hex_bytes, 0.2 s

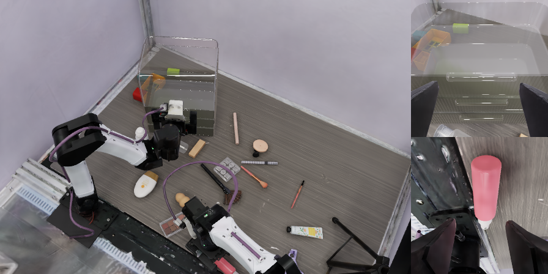R 41 1146 317, 0 100 0, 67 0 74, 56. L -95 1052 780, 8 3 100, 100 1 -8, 89. Camera 1215, 0 84 54, 100 0 0

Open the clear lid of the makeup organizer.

8008008008008008005F180180A83B8117F9801000
